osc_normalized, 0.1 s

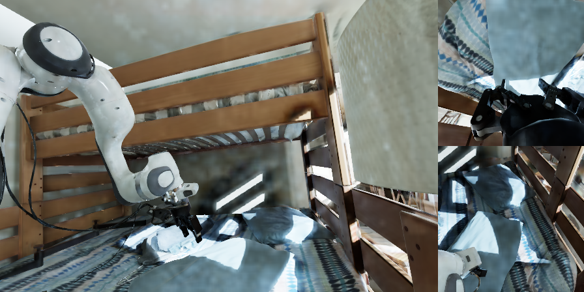R 432 365 240, 31 15 -94, -44 90 0, 87. Camera 377 -393 502, 24 97 10, 97 -23 -9

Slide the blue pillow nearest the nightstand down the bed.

[0.000, 0.000, 0.000, 0.000, 0.000, 0.000, -0.99]
